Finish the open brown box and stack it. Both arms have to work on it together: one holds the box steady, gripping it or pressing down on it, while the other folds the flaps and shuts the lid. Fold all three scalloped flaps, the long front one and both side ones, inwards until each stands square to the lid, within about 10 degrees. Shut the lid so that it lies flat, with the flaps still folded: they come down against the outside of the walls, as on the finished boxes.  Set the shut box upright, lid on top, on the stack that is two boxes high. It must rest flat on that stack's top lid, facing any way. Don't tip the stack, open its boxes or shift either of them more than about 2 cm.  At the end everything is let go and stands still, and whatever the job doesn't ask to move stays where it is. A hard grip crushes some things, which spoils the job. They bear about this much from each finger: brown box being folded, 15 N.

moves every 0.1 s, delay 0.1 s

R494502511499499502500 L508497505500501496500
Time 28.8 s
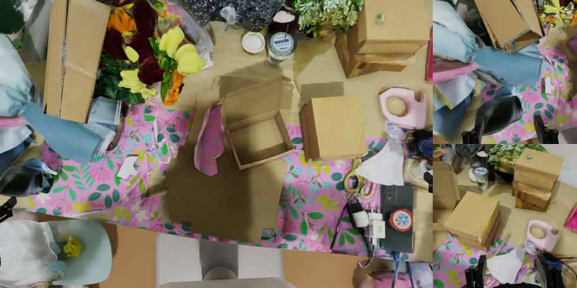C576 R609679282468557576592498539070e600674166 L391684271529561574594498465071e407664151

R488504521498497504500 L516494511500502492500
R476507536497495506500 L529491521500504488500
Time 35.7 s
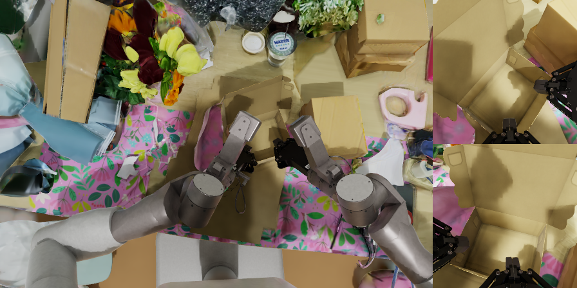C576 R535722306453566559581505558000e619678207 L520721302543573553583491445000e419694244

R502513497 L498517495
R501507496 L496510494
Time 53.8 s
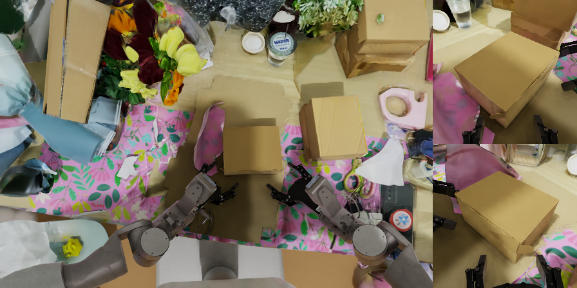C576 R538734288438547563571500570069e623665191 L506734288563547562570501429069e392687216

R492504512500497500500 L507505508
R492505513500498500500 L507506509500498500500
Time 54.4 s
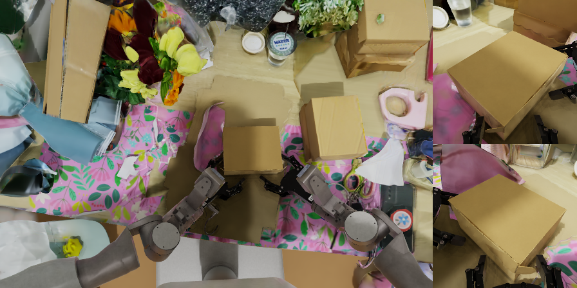C576 R534736294436547561569501572066e620672194 L510737292561547564572500431066e397691218

R499502501500500500493 L501501502500500500493
R498501498 L502499499
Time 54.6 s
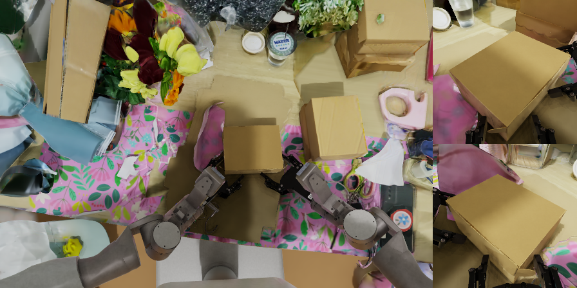C576 R534736295436547562569500572061e620673194 L509737293560546565573501431061e397691218

R498501497 L502498499
R498500497 L502498499
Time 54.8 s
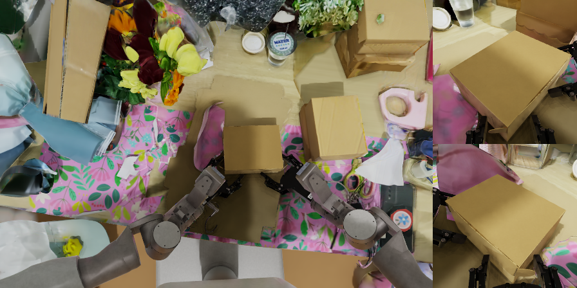C576 R534736295436547562570500572061e620673194 L509737293560547565573501431061e397691218

R498494497 L502492499
R498487498 L502485499
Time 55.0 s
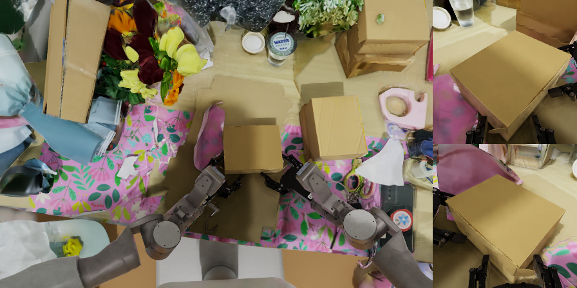C576 R534736294437547561570500572061e620672194 L509737293560547564573501431061e397691218

R498479499 L502477500
R498475499 L503472500
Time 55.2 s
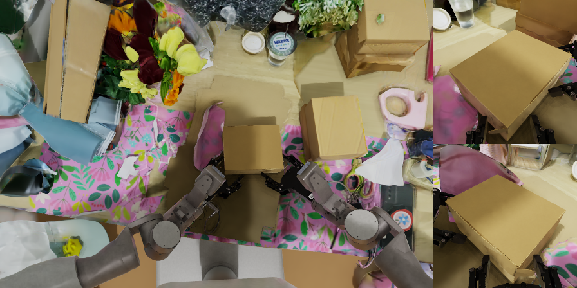C576 R534732294437547561570501572061e621670195 L509733293560548564573501431061e396691219

R498479499 L503475500
R498483498 L502480500
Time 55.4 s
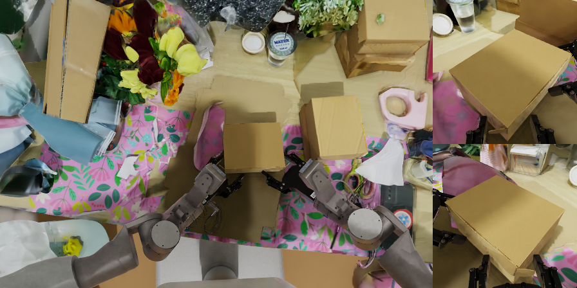C576 R534728295437547561570500572061e623668195 L509729293560547564573501431061e396690219

R498491498 L502488500
R498497498e499501497 L502493500
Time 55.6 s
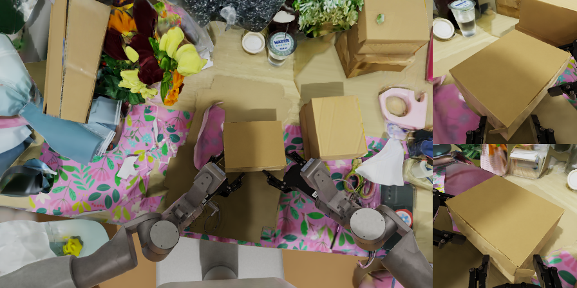C576 R534726295437547561570500572061e623667195 L509727293560547564573501431061e396690219

R498499498e498503497 L502496500
R498498499 L502496500
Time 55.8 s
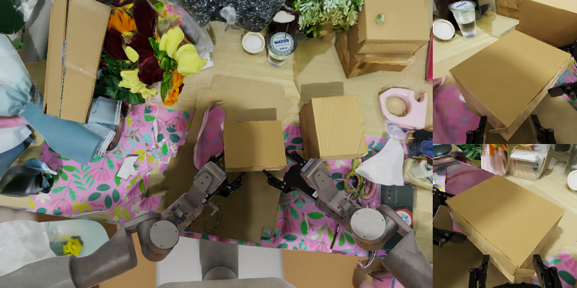C576 R534726294437547561570500572061e623667194 L509727293560547564573501431060e396690219

R498498499 L502497500
R498499499 L502497500
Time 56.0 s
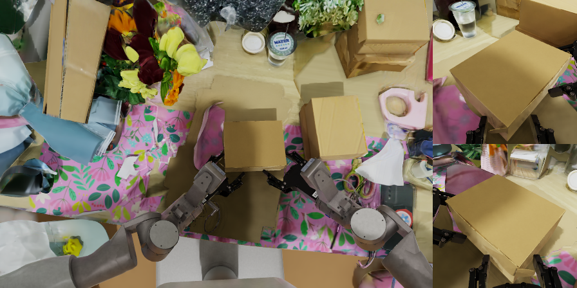C576 R534726294437547561570500572061e623667194 L509726293560547564573501431060e396690219

R498499499 L502497499
R498499499 L502498499
R498499499 L502499499
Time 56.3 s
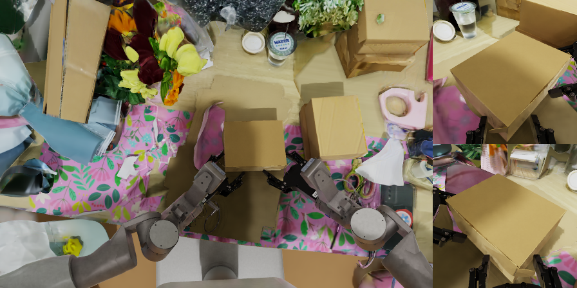C576 R534726294437547561570500572061e623667194 L509726293560547564573501431060e396690219

R498499499 L502499499
R498499499 L502499499
R498499499 L502499499
R498499499 L502499499
R498499499 L502499499
R498499499 L502499499
R498499499 L502499499
R498499499 L502499499
R498495500 L502495500
R498492501 L502491501
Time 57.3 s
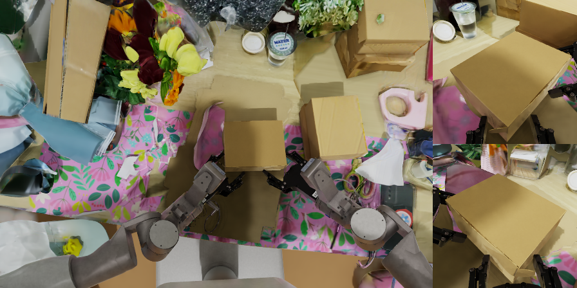C576 R534726294437547561570500572061e623667194 L509726293560547564573501431060e396690219

R499487502501498500500 L502487502
R499485503 L503485502500499500500
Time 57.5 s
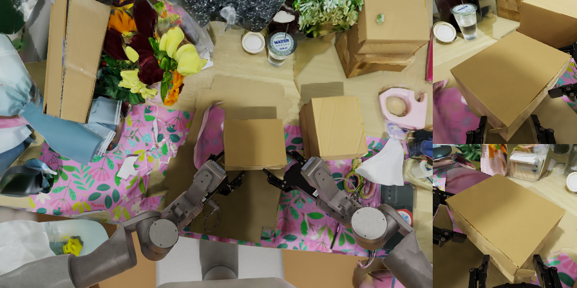C576 R534723295436547561569500572061e623666194 L509724294560547564573501431060e396690220

R500480505 L503480505
R501477507500498500500 L505475506500499499500
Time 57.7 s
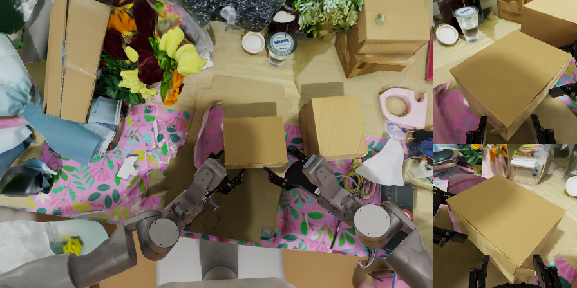C576 R535720296436547561569500573061e624665195 L509720294559548565573501432060e396690221

R502471511 L506469510
R503468514500497500500 L507466512501498499500
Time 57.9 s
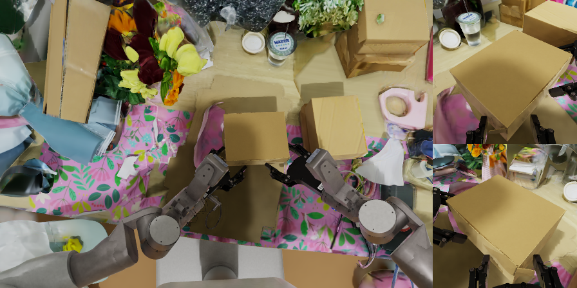C576 R535714298435547559568501573061e625663197 L510715296559548565574501433060e398691223

R507461521501497500500 L511458520501497499500
R512456528502497500500 L516454525501498498500
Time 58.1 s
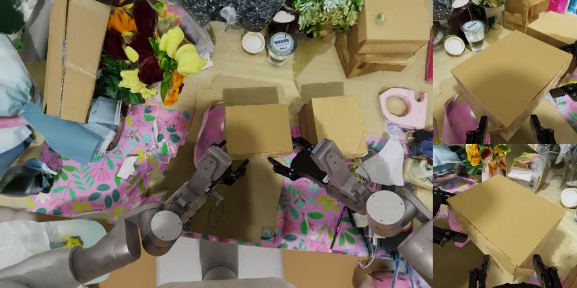C576 R537708301434548558566502575061e626661199 L511709299557549566576501435060e402693226

R521462524502497500500 L525459522502499498500
R528472517 L532471515
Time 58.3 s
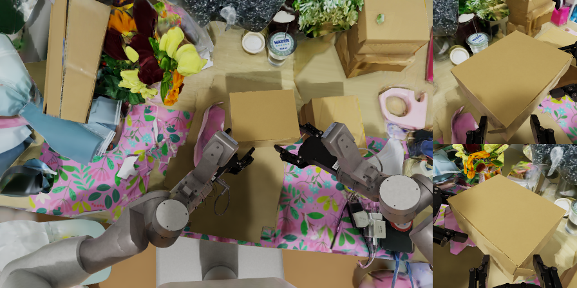C576 R540699307432547557564500577061e627660200 L515700305556547568577502436060e410696231

R541485504500502500500 L545484502
R551492493500503500500 L555491493500503498500
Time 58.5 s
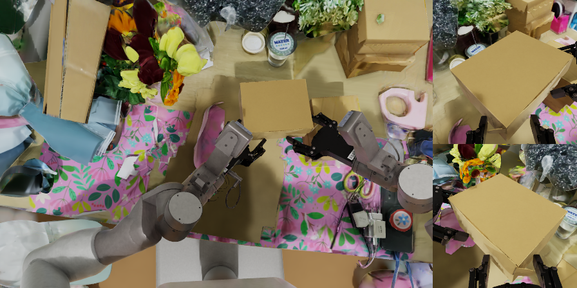C576 R548695308432547557564499577061e626661196 L523695306555547569577502437060e419699235

R553500491499504500500 L558498489499505499500e540500525
R550501493500504501500 L554500491499505500500e535495527
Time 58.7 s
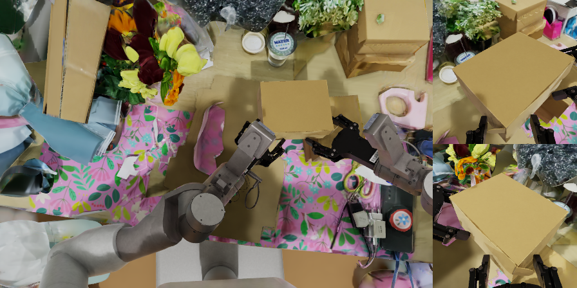C576 R559695306434547558566500575061e623663189 L534695304557547567576501435060e428700240

R543503496500504501500 L547503495500505500500
R538506497499504500500 L542506496499504500500
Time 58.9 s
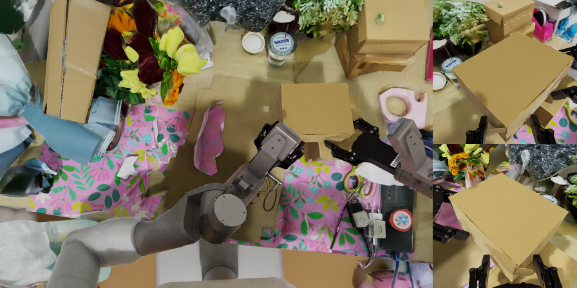C576 R568695304435547560568500573061e621663184 L543695303559546566574501433060e435699244

R530506498 L534508498499503500500
R526505499500502501500 L529507498500503500500e514492515
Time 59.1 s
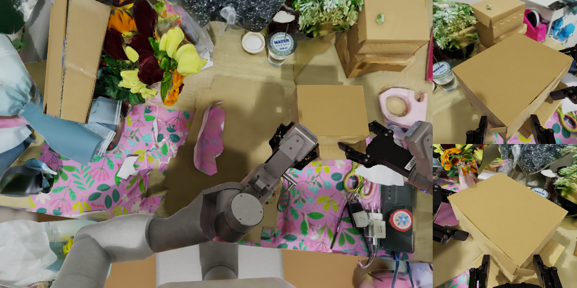C576 R575696304436547561569500572061e620663182 L550696303560546565573501432060e439698246

R520505499 L523507498500503500500e509491515
R515505500 L519506499
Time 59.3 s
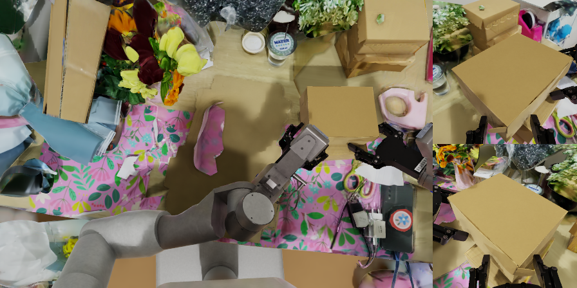C576 R579698304437547562570500571061e620664182 L554697303561546564572501431060e442697248

R511505500500501500500 L515506499
R509505500 L512506498499502500500
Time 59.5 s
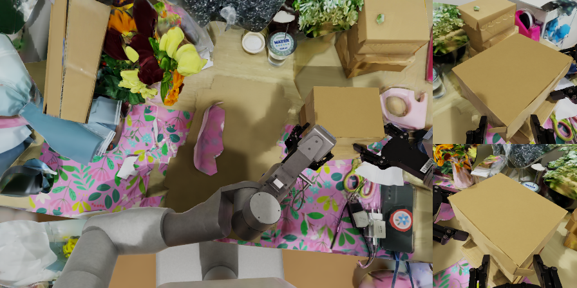C576 R582699304437547562571500571061e620664181 L556698304561546564572501431060e443696249

R504505499 L508507497
R501507499 L504508498e497495506
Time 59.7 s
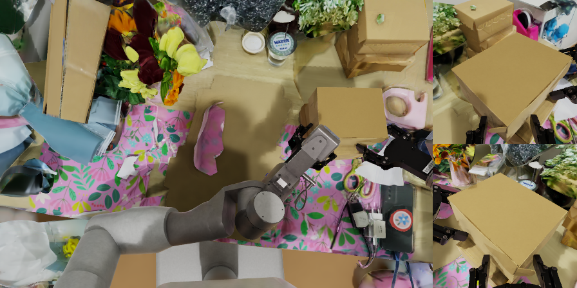C576 R583699304438547563571500571061e619664181 L558699303562546564571501430060e444696250

R499507499 L503508498e496495507
R498506500 L502507498
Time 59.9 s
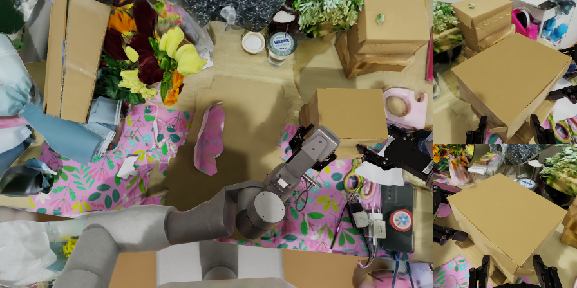C576 R583701303438547563571500570061e619664181 L558701303562546563571501430060e443695251

R498504500 L501506498
R498502500 L501504498
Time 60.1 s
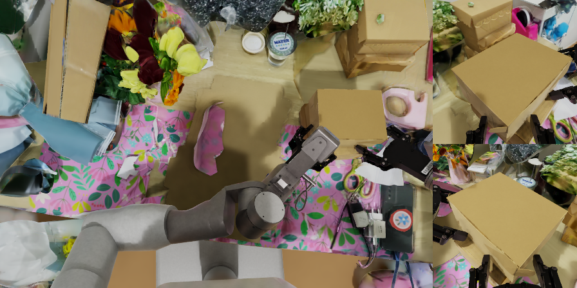C576 R583702304438547563571500570061e619664181 L558701303562546563571501430060e443695251

R498502499 L502503498
R499501499 L502503498
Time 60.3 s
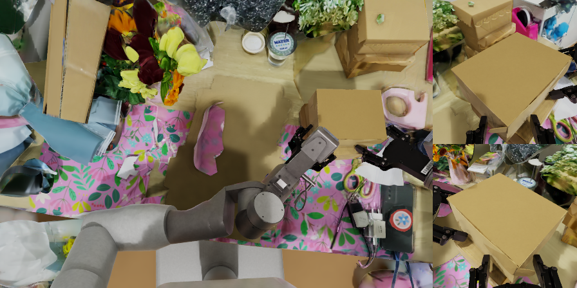C576 R583702304438546563571500570061e619664181 L558702303562546563571501430060e442695251

R499501499 L502503498
R499501499 L502502498
R498501499 L502502498
R498501499 L502502498
R499501499 L502502498
R499501499 L502502498
R498501499 L502502498
R498501499 L502502498
R499501499 L502502498
R499501499 L502502498
R498501499 L502502498
R498501499499500500510 L502502498499501500510
R499501499499500500510 L502502498499501500510
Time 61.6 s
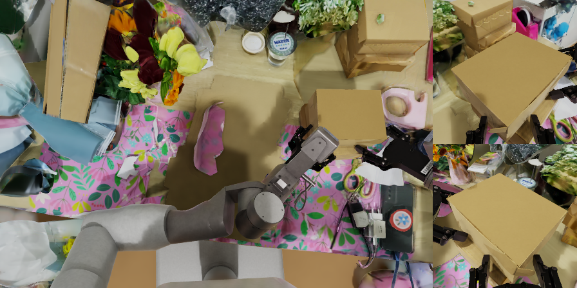C576 R583702304438547563571500571064e619664181 L558702303562546563571500430064e442695251

R499501500500500500506 L501502499500501500506
hold
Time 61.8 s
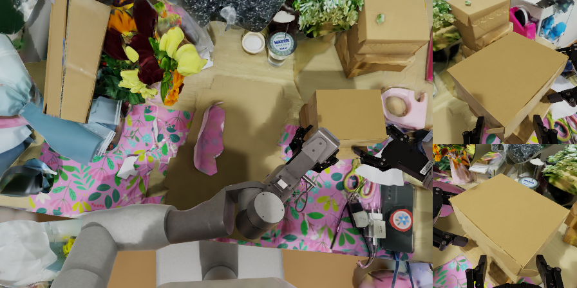C576 R582702303437547562571500571070e619664181 L559702303563546562570500429069e442695251

hold
hold
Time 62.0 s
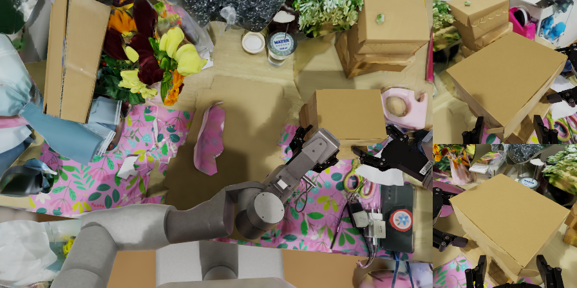C576 R582702303437547562571500571070e619664181 L559702303563546562570500429069e442695251

hold
R502500500 L499501500
R502500499 L499500499
R505497496 L496497495
R509494493 L492494492
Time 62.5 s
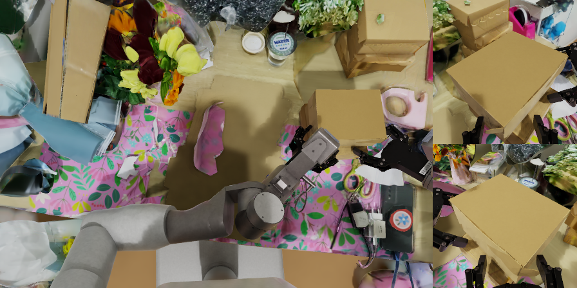C576 R583702302437547562570500571070e619664181 L558701302563546562570500429069e442695251

R513492492 L489493491
R514492491 L488492492500501500500
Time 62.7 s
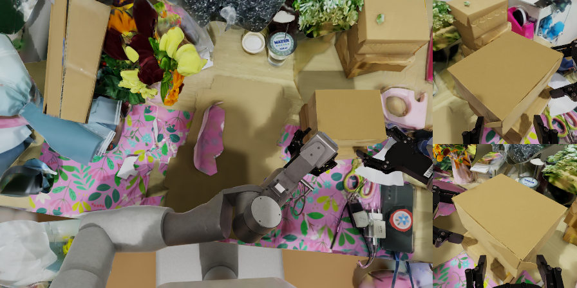C576 R585700301437547562570500571070e618664179 L556700300563546562570500428069e440695250

R517492490 L485491493500506500500e475491508
R519491490 L483491493500510500500e465485511
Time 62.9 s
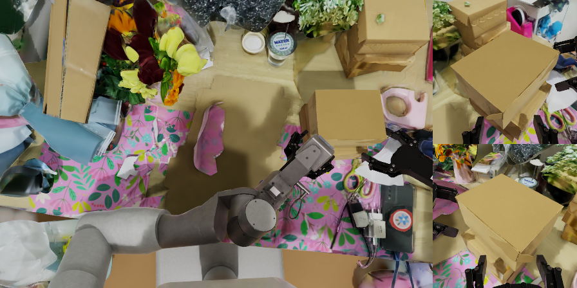C576 R587698298437547562570500572070e617663177 L554699297566547558566499425069e436694251

R518493492 L483490498502509501500
R514494494 L487492498501507500500
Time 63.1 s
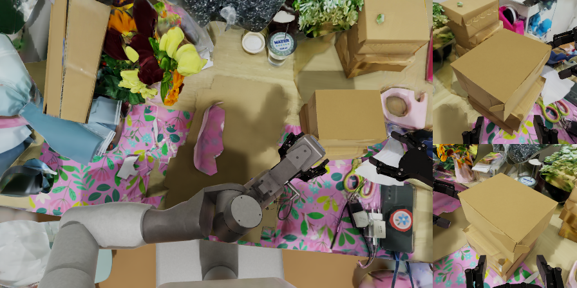C576 R590697296437547562570500571070e617663176 L551698296570547554561500420069e430691253

R508497497 L492495500501503500500
R504498500 L496497502
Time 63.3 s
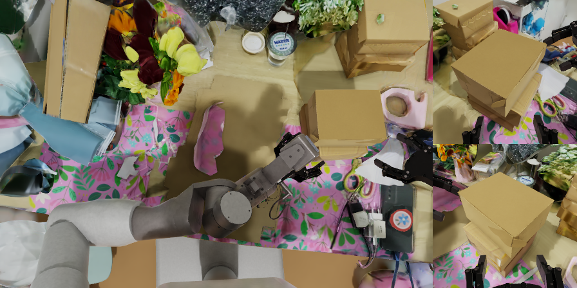C576 R592696296437547562570500571070e616663175 L549697296572547551558500419069e427690254

R503499501 L499498501
R503499500
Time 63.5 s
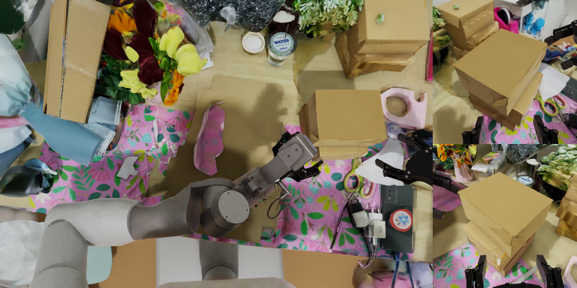C576 R592696296437547562570500571070e616663175 L549697296572547552558500419069e427690254

R502499500
R502499501
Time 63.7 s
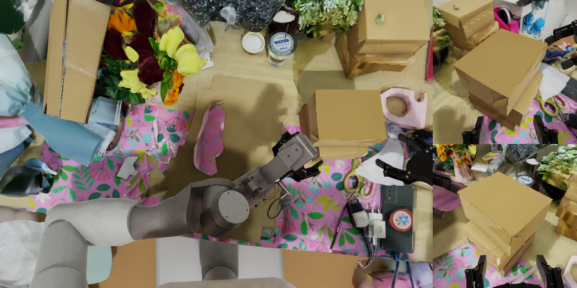C576 R592696296437547562570500571070e616663175 L549697296572547552558500419069e427690254

hold
hold
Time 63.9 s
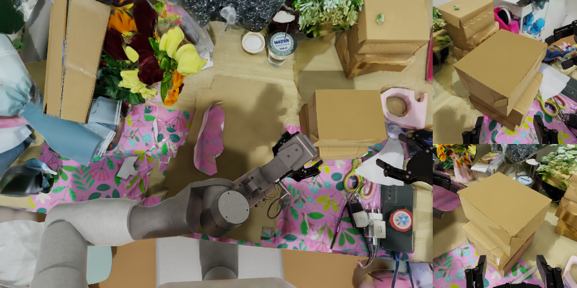C576 R592696296437547562571500571070e616663175 L549696296572547552558501419069e427690254

hold
hold
